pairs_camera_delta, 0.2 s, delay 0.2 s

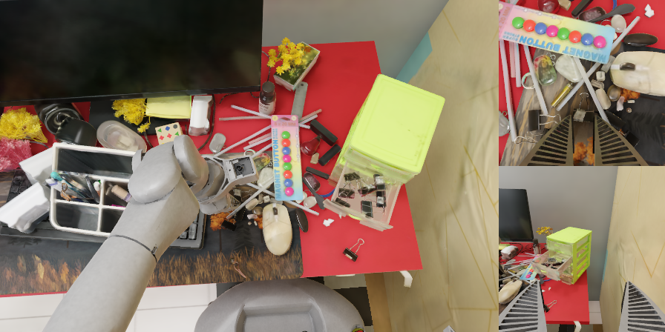R 357 242 541, -5 -75 66, 100 -6 0, 119. L -39 67 848, 22 21 95, 28 92 -26, 29. Camera 841, 0 -32 -95

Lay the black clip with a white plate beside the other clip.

L: position x=+0 y=-3 z=-3 rotation rx=+0.1 ry=+0.2 rz=+0.1 grip=-5
